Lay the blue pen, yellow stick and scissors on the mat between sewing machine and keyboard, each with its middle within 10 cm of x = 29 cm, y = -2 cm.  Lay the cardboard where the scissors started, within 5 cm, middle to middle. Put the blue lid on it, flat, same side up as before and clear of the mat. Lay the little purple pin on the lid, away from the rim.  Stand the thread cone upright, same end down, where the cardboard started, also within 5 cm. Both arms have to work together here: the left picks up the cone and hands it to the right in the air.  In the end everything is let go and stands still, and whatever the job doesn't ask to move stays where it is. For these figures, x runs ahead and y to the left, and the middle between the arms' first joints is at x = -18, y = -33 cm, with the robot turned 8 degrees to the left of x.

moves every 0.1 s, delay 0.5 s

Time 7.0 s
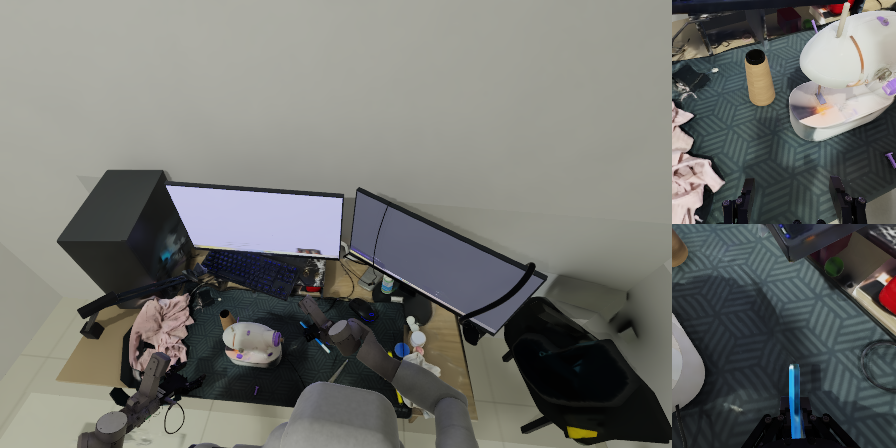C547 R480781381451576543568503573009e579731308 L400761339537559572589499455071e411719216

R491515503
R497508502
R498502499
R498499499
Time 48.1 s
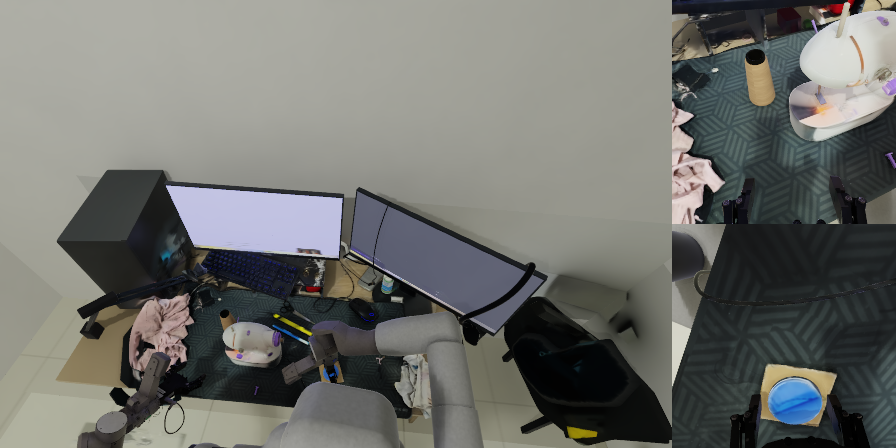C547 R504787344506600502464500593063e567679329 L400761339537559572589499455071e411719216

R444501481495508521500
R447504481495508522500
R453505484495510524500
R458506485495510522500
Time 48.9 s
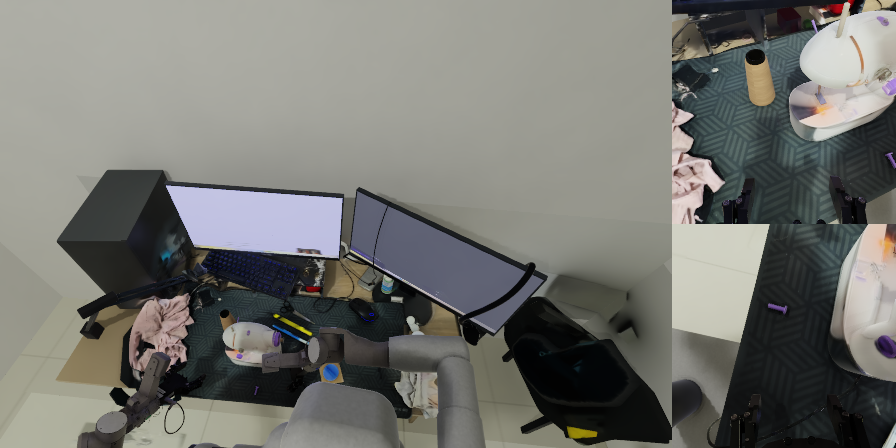C547 R468778337450587500490494599063e578702325 L400761339537559572589499455071e411719216

R484503493498503507500
R492501498499502503500
R497500499
hold
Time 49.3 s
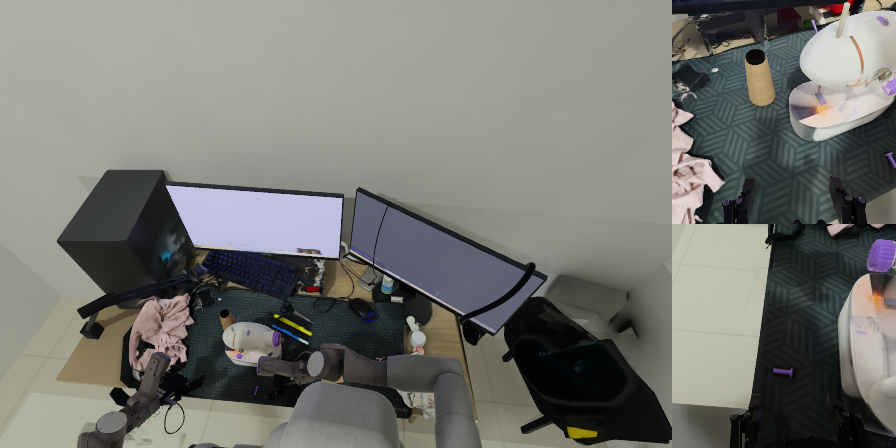C547 R452780333429570503502498600063e578718318 L400761339537559572589499455071e411719216

hold
hold
R493506501500500500473
R487514501500500500473
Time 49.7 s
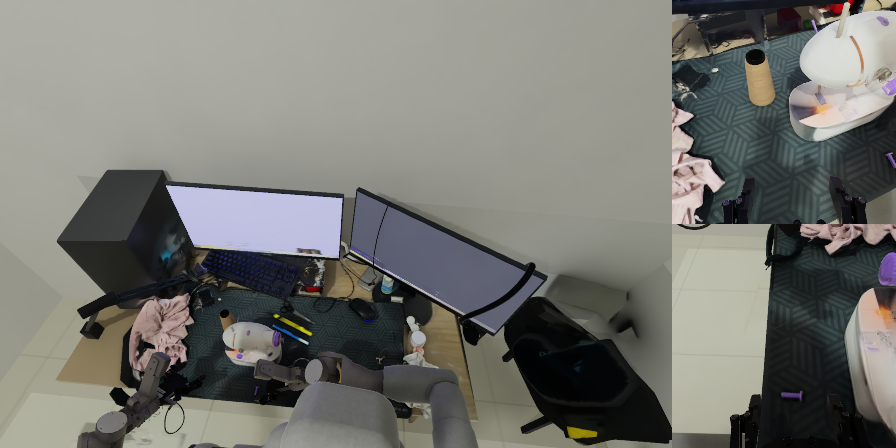C547 R447781330424565504506500600063e576724314 L400761339537559572589499455071e411719216

R487517499500500500482
R490517498
R493514499
R496513498
R498508498
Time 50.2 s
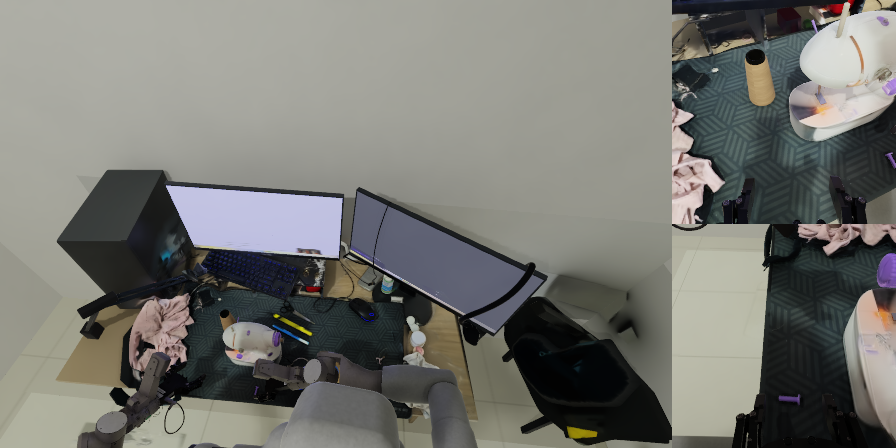C547 R445782331423564505506500600047e575725314 L400761339537559572589499455071e411719216

R500503498
hold
hold
hold
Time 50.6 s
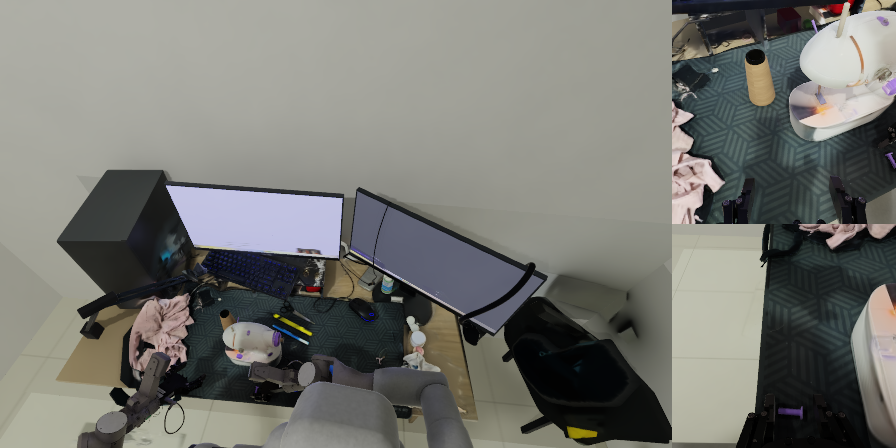C547 R442788332423564505507500600036e570727313 L400761339537559572589499455071e411719216

hold
R499501498
R499503497
R499504498
R500505499
R501504500
R500500500
hold
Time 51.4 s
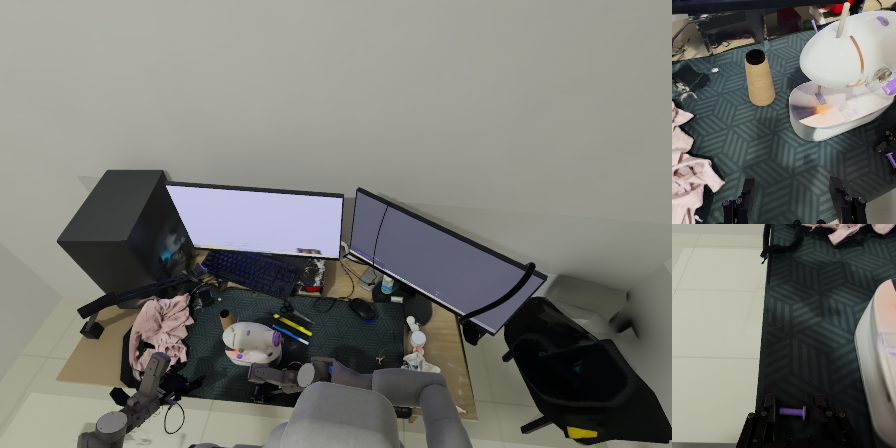C547 R441790331423564505506500600036e569728313 L400761339537559572589499455071e411719216

R500499500
hold
hold
hold
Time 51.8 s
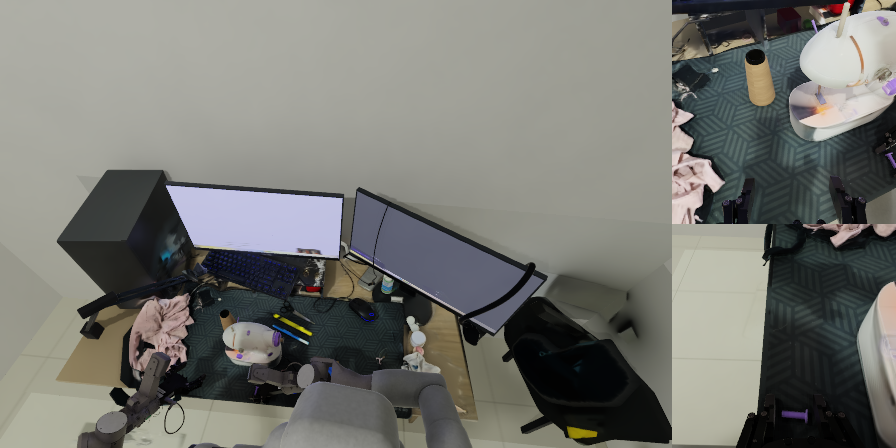C547 R441790331423564505506500600036e569728313 L400761339537559572589499455071e411719216

R502500500500500500495
R504500500501500500495
R503500501501500500494
R501500501500500500494
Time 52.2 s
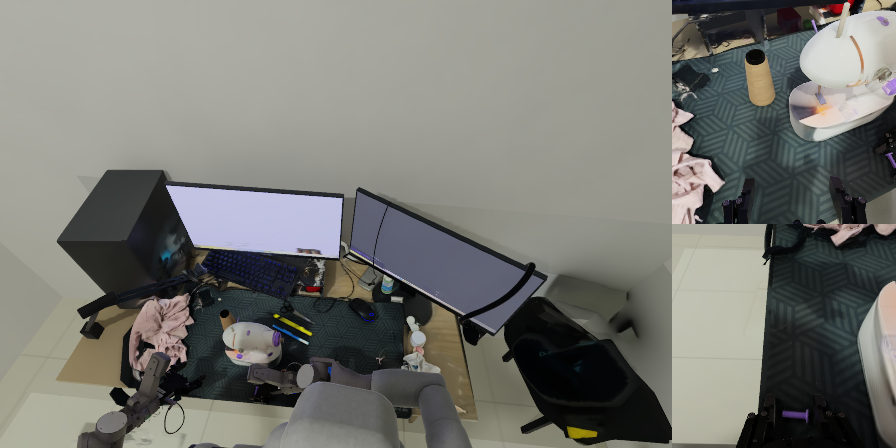C547 R441790331423564504506500600036e569728313 L400761339537559572589499455071e411719216

R500500501500500500494
R500500501500500500494
R500500501500500500494
R500500501500500500494
R500500500500500500494
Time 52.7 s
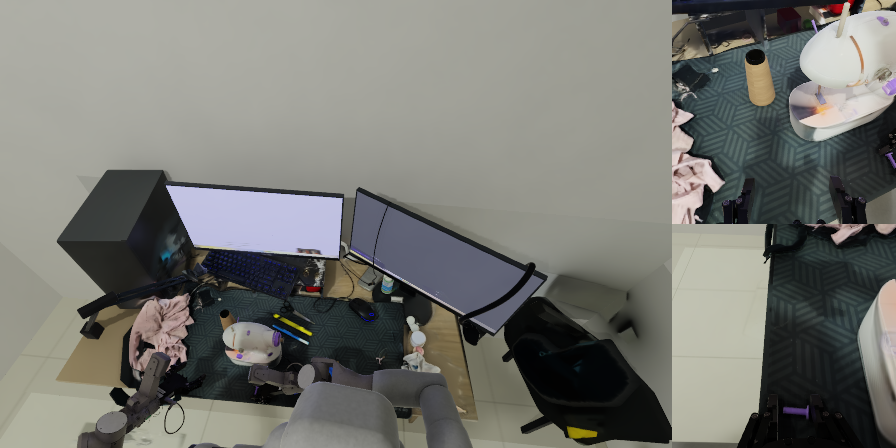C547 R442790330423564504506500600030e570728313 L400761339537559572589499455071e411719216

R500500500500500501495
R504489501500500501495
R510479501500500500507
R526472506
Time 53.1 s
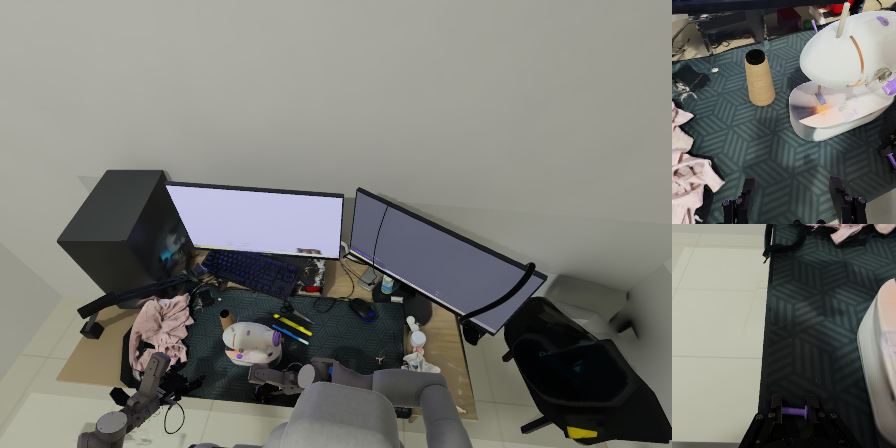C547 R442790331424564505506500600023e570728313 L400761339537559572589499455071e411719216

R541472509501502500500
R554484514501503500500e550491488
R556491514501503501500e550492482
R560499515499504500500
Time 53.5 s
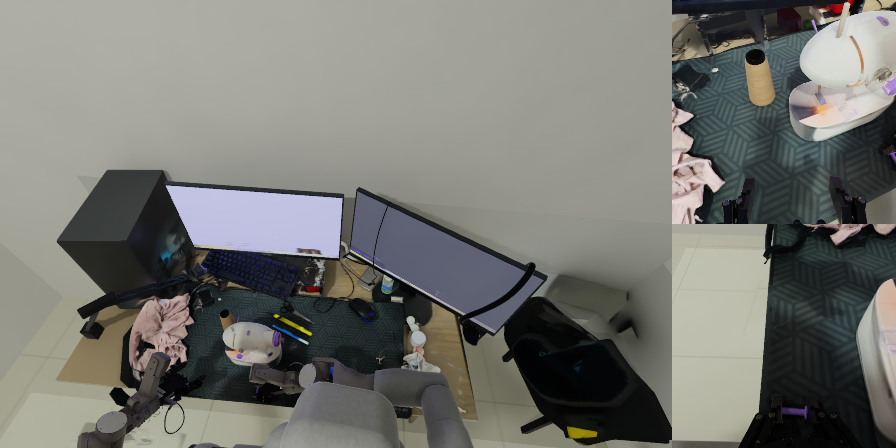C547 R443788330423564504506501600023e572727313 L400761339537559572589499455071e411719216

R559500513
R559500516501503500500
R559501516501503499500
R552503512500502499500
